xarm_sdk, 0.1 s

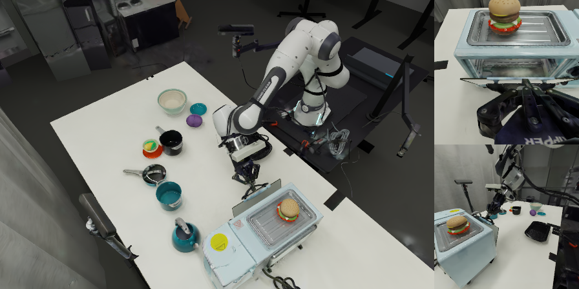R 655 170 189, 15 75 -64, 98 -18 2, 0. Camera 1163 501 1219, -42 -45 -79, -73 68 0
arm.set_servo_cartesian([655.5, 169.5, 188.9, 178.6, -49.8, 80.8])
arm.set_gripper_position(3)

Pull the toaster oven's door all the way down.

arm.set_servo_cartesian([645.1, 132.3, 159.6, 180.1, -54.0, 80.4])
arm.set_gripper_position(2)
